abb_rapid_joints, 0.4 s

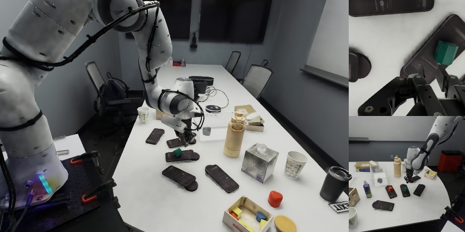R joints -12 42 11 -118 -21 163 4, 593 23 115, 9 2 -100, -21 98 0, 24. Camera 83 -608 653, 52 74 -43, 83 -56 3
MoveAbsJ [-11.6,41.7,11.1,-117.6,-21.5,162.9,4.0], vmax, fine, tool0;
g_MoveTo 24.1;

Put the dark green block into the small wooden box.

MoveAbsJ [-2.4,42.3,6.4,-118.3,-18.6,164.7,18.3], vmax, fine, tool0;
g_MoveTo 24.6;
